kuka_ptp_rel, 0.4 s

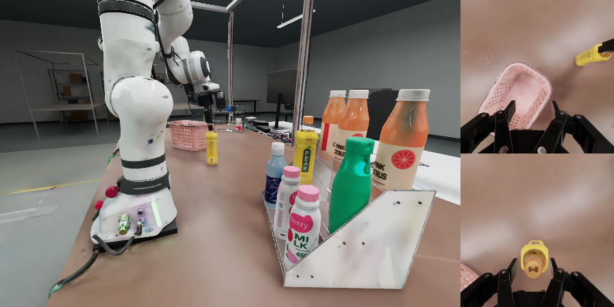R joints 19 3 37 -130 -16 133 88, 322 -110 200, 16 -6 -98, -36 -93 0, 62. L joints -14 -30 -36 -139 -16 122 -14, 290 177 325, 14 -6 -99, -40 -92 0, 68. Camera 19 -1100 377, 37 88 -29, 92 -38 0

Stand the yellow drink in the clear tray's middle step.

R: GRIP(7.9)
L: GRIP(67.9)
